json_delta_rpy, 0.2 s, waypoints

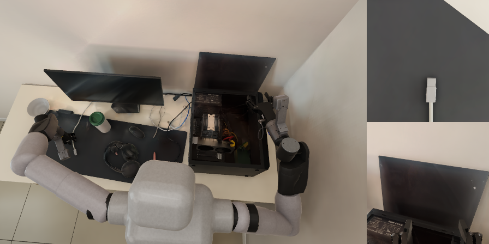R 467 -316 398, 93 27 -26, 28 -96 0, 70. L 322 615 12, 1 0 -100, -53 85 0, 23. Camera 2 -31 1189, 38 2 -92, 7 -100 1

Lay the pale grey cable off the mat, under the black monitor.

{"left": {"position": {"x": -0.2, "y": 0.0, "z": -3.0}, "grip": 0.17}}
